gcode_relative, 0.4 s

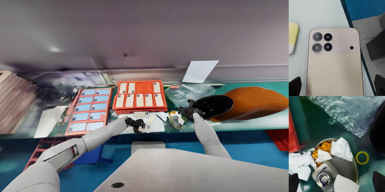R 411 -297 240, 46 -12 -88, -26 -96 0, 89. L 300 80 42, -14 -60 -79, -97 23 0, 89. Base. Head 0 60. Camera 161 58 928, 51 0 -86, 0 -100 0

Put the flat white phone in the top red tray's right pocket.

T2 G91 G1 X1.9 Y0.5 Z-10.1 A0.0 B0.1 C-0.3 S89.3
